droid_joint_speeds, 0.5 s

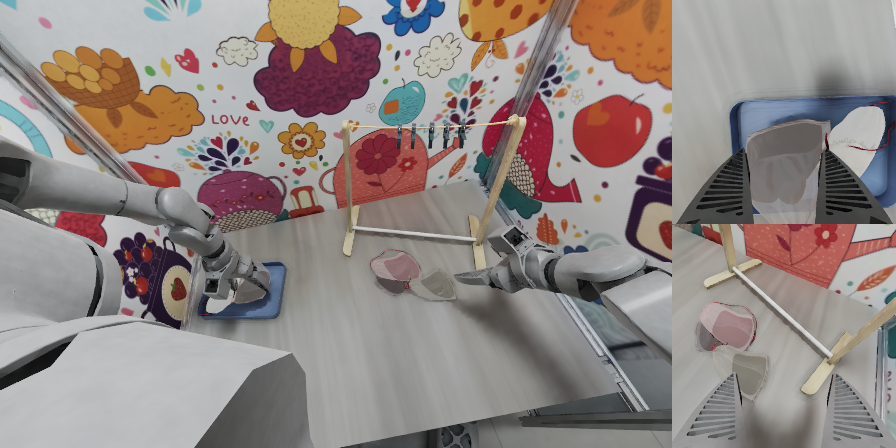R joints -66 -38 -15 -130 0 -62 27, 441 -151 142, 47 31 -83, 70 -70 14, 119. L joints -51 75 160 -93 61 -27 -15, 299 478 66, 0 1 -100, -15 99 1, 96. Base. Head 15 55. Camera 52 41 818, 55 24 -80, 22 -97 -14

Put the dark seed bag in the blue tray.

[0.00, 0.00, 0.00, 0.00, 0.00, 0.00, 0.00, 0.01, 0.01, 0.00, 0.00, 0.01, 0.01, -0.01, 0.03, 0.25, 0.000, 0.000, 0.000, 0.00, 0.00]
